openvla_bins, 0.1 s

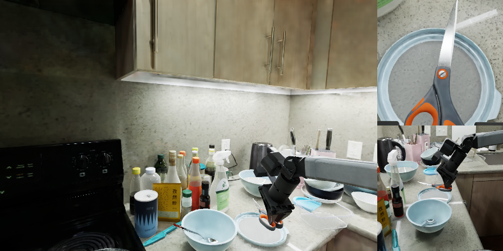R 293 334 634, -10 79 60, 99 0 17, 17. Camera 475, 2 -99 -11

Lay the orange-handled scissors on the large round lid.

127 130 128 128 127 128 0
